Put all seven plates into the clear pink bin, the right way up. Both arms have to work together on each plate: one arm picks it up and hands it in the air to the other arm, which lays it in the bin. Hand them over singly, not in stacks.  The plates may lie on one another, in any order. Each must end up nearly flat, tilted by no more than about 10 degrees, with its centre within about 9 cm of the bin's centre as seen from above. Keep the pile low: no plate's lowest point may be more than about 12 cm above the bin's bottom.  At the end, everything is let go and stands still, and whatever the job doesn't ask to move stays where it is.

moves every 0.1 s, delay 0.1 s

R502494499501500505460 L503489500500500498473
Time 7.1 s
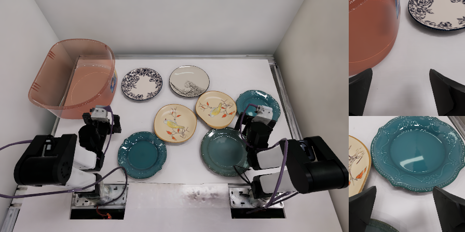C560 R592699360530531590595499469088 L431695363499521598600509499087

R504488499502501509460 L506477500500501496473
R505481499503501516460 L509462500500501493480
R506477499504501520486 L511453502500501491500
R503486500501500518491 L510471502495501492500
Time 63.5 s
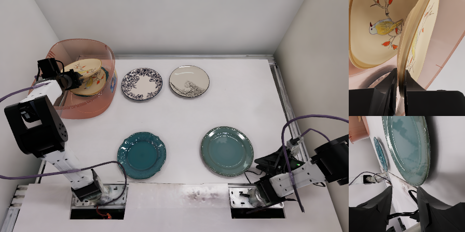C560 R587696311428547552537588472037 L396680406483571569482430569007

R497498499 L500497501
L500497501
L500497501
L500497501
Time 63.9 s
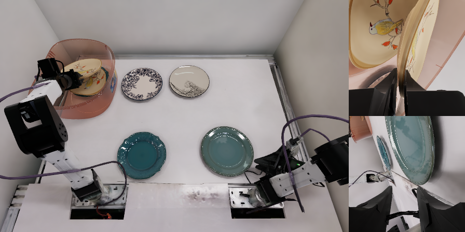C560 R587696311427546551536589471037 L396680406483571569482430569007

L499497501
R499509500 L500507501
R499518500 L500516501
R500529501 L500528501
R502538502 L501543498
R504543503501500496500 L502553495496500499493
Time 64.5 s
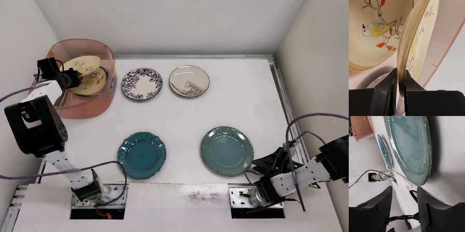C560 R585699310425543551532590470037 L395679408482567572484426565007

R505545504502501494500 L503555492495500498493
R504535506502501494500 L503541492495500498493
R502524508502501494500 L502525494
R498514513502501494500 L503517493494500499514
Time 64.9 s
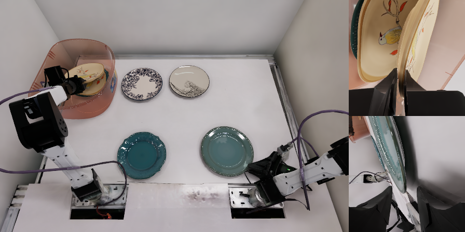C560 R583709310425543550531590469036 L395691407483570570483428568007

R494512516502501494500 L503519490489500497500
R493513519503502493500 L504524485483500496512
R495513521504502491500 L506530479476500494500
R499511521505503491500 L508541472471500492509
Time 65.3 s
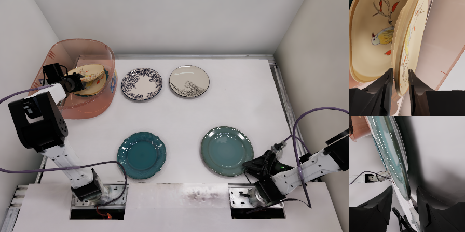C560 R578709311423542548529590468035 L394687409483569570483427567020

R503509522505503491500 L510552465466500491509
R508509519506503491500 L512555463468500492507
R510509516506503491500 L512552464473500493500
R512509513506503492500 L511545466478501494500
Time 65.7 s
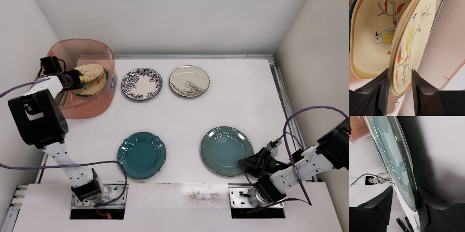C560 R575709314424544548530589466035 L394688408485578561480437575029

R512509512507502492500 L510539471482501495500
R512506512507501492464 L509537474483501496500
R512504512507501492464 L509536475484501497500
R510501510506501494477 L508533477485501497500
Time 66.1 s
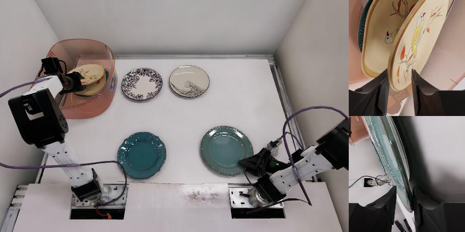C560 R575710315425544549531589467015 L395691406487581557479442579029

R508502507504500494492 L508526480488501497500
R508503506503500495492 L508514478491501498500
R508503506503500495492 L508505477495500498500
R508504506503500495492 L509489473497500499500
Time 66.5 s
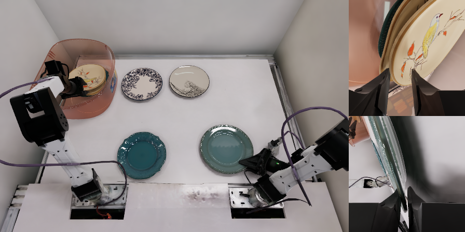C560 R576709315426544550532589468008 L396698401489587548479451584030

R508504506503500495493 L509472469
R508504506503501495493 L507469473
R506493506504501496493 L507459475501506501500
R505483507505501498493 L508456475501511501500
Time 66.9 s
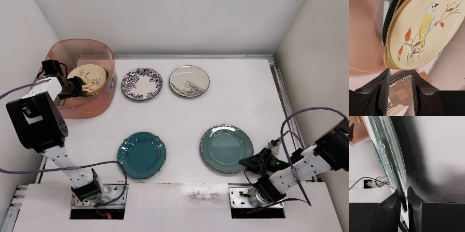C560 R576709316426544551532589469007 L398690398488585551480448583029

R501464507506500502493 L509450475501517502507
R497449506506500506493 L507437479505521503508
R491435504506499511495 L512433481509523504510
R481419502504501519495 L521438478511525504505
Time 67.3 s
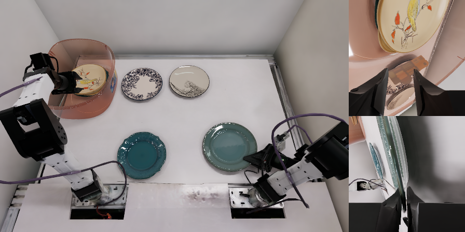C560 R581702319431548554545587480005 L398672395492581558497442581038

R474429498499502524495 L522462478506519501506
R470430501498504527495 L524475479506516500500
R470431506499505528495 L524483479506514499500
R472428511501507527495 L526486478506513499500
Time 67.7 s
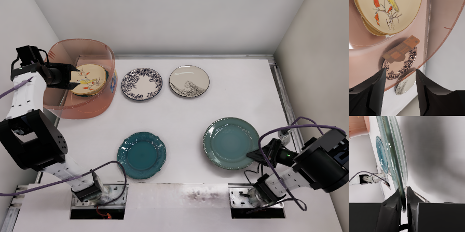C560 R578691318427545550543589483005 L403662391499576565511436576043

R470429518502509525495 L533486475509514500500
R467433522501510525495 L537486475512514500500
R468443523498510525495 L542490475513514500505
R472451523497511525495 L545491476514515500505
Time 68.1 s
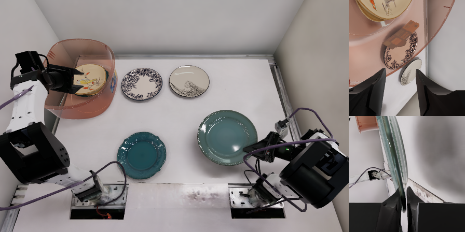C560 R571680320423541550541591489005 L411659384505572570519431570044

R479461524496512524495 L545492479515514500505
R480467523497511523495 L544494479515513499500
R479471520497508523495 L543495479515513499500
R479471519498506523495 L543495480515512499500
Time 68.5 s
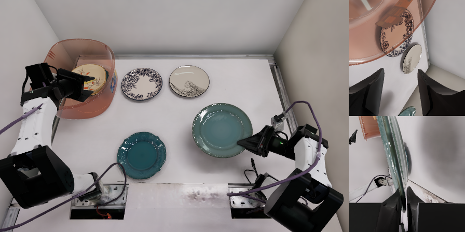C560 R565675325427541555538591483005 L425657376515561577529422556049

R478471520500503522495 L543495480515512498500
R478472520501501520495 L543496480515511497500
R475473520502499517495 L542496479514511496506
R475475522502498513495 L541496479514510496506
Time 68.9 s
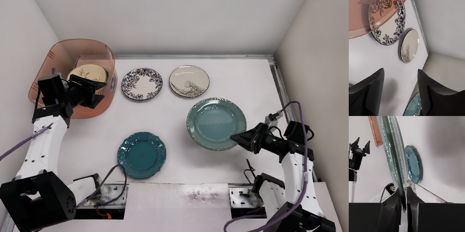C560 R558673330425533557526594480005 L438657370524551583535416541051

R472478526502499509495 L541496480514510496506
R470479530504500506495 L541497480514510496500
R468480534505501505495 L538498480513509496500
R467480537506502504495 L535498481512507496500
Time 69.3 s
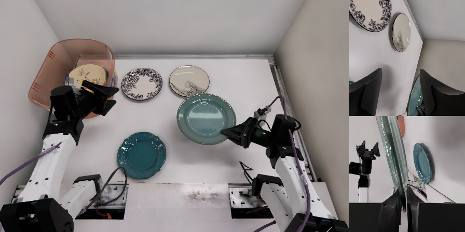C560 R548671335421532553523594476005 L452656363535539585538411525056

R468479540508504503495 L529498485511505496500
R467475542510504503495 L524499488509503496500
R467468545513504503495 L512501494506501496500
R465461548516504504495 L504502498503499497500
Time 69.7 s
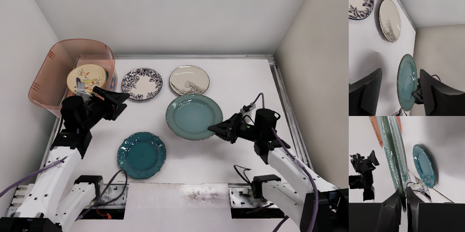C560 R539675339422538549524592468005 L460655358542530586538409514056

R464456550518504505495 L499503500501498497500
R462455549519504506495 L499504500
R461455548519503506495 L498506499
R460455547518503506495 L498507499
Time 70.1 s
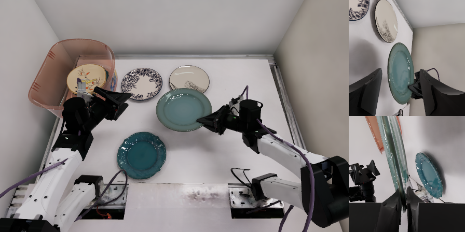C560 R527675349424541550527591467005 L461654358541528587537408512056

R460454547518503507495 L499506499
R459453547518503508495 L500503499
R459453546518502509495
R458453546518502509495
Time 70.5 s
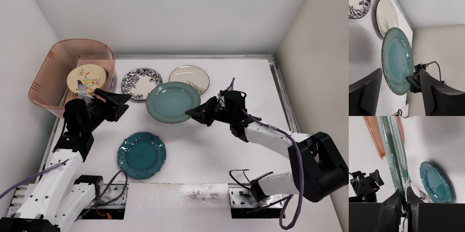C560 R517674357425542550529590467005 L461655358541528587536408513056

R457452545518502509495
R459451543518502510495
R467451536517502510495
R472453532517502510495
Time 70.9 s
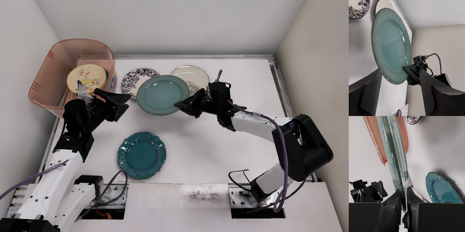C560 R505673366425542551530590469005 L461655358541527587535407512056

R475454529516502510495
R475456529515502510495
R477457526515501510495
R479458524514501510495
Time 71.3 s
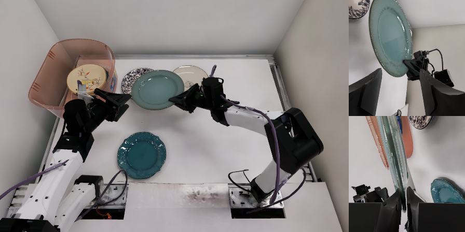C560 R501672370425541552529591470005 L461655358541527587535407512056

R482459521514501510495
R482458521514501510495
R482458520514501510495
R482457521514501510495
